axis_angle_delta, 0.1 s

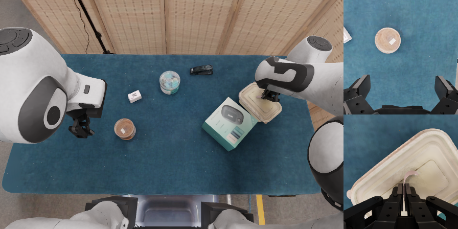R 544 -399 100, -1 0 -100, -100 -6 1, 3. L 325 248 302, -2 -1 -100, -100 -1 2, 85. Camera 146 -2 849, 35 2 -94, 6 -100 1

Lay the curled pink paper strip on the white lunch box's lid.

right position: -0.1 0.0 0.1; rotation: -0.31 -0.88 0.36 0.7; gripper: 0.0
